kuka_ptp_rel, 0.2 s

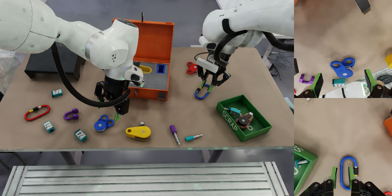R joints 25 9 -14 -122 17 121 -134, 496 -255 64, -20 17 -96, 64 77 0, 22. L joints -27 12 -10 -121 5 111 3, 379 135 43, -28 24 -93, -66 -75 0, 81. Camera -135 12 713, 66 -3 -75, -2 -100 2

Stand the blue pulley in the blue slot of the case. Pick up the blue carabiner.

R: PTP_REL {A1 -0.48, A2 0.73, A3 -0.25, A4 0.52, A5 0.10, A6 0.01, A7 -0.83}
R: GRIP(21.8)
L: GRIP(80.8)
